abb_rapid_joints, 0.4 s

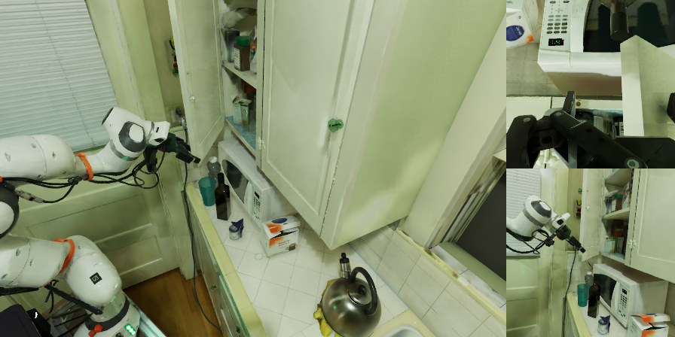R joints -3 -36 19 -144 -38 144 67, 505 77 403, 67 -35 -65, 45 89 -1, 88. Camera -77 -654 1006, 64 49 -59, 61 -79 1
MoveAbsJ [-3.4,-35.6,19.3,-144.3,-37.8,143.7,67.2], vmax, fine, tool0;
g_MoveTo 88.3;

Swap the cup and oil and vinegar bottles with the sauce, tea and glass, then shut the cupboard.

MoveAbsJ [-6.7,-31.7,14.7,-143.0,-40.0,149.3,64.1], vmax, fine, tool0;
g_MoveTo 88.6;
